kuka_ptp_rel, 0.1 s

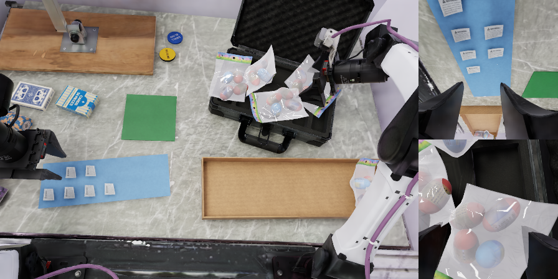R joints -16 127 102 -57 -54 -77, 465 -315 80, 30 76 -58, 92 -40 -4, 85. L joints 4 77 56 -70 4 -85, 209 275 103, -1 -7 -100, 100 -2 -1, 46. Camera 13 4 707, 41 -9 -91, 0 -100 9

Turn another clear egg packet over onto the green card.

R: PTP_REL {A1 0.00, A2 0.01, A3 -0.14, A4 0.04, A5 -0.10, A6 -0.06}
R: GRIP(72.5)
L: GRIP(46.4)
